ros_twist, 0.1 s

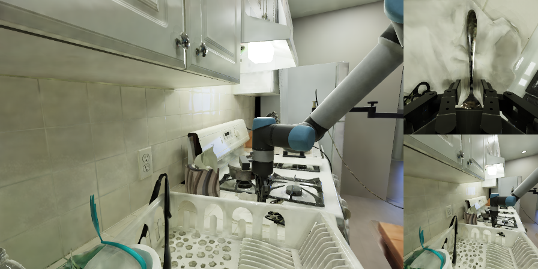R 473 -216 25, 0 0 -100, 10 -99 0, 30. Camera 567 486 380, 17 -97 -15, -99 -17 -2

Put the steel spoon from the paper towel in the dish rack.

twist: {linear: {x: 0.000, y: 0.000, z: 0.000}, angular: {x: 0.00, y: 0.00, z: 0.00}}
gripper: {position: 0.027}
